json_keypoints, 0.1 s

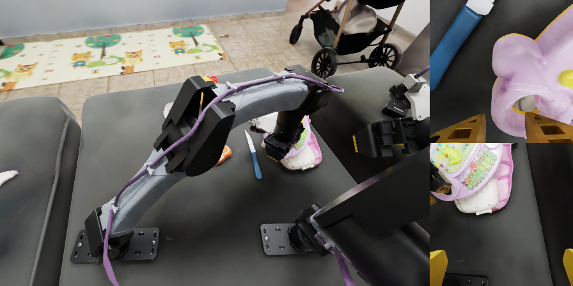R 151 -359 223, 47 4 -88, 9 -100 0, 90. L 227 -211 60, -6 -12 -99, 71 -70 4, 27. Camera -63 6 529, 57 -4 -82, -3 -100 3
{"right": {"points": [94.3, -363.6, 328.4, 146.2, -304.4, 222.6, 155.7, -413.7, 223.0]}, "left": {"points": [234.4, -196.6, 178.5, 243.7, -227.6, 60.6, 210.6, -194.9, 58.6]}}

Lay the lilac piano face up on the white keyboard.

{"right": {"points": [94.4, -363.4, 328.6, 146.3, -304.1, 222.6, 155.7, -414.0, 223.1]}, "left": {"points": [232.3, -189.6, 222.8, 242.3, -223.2, 105.7, 209.7, -190.9, 102.7]}}
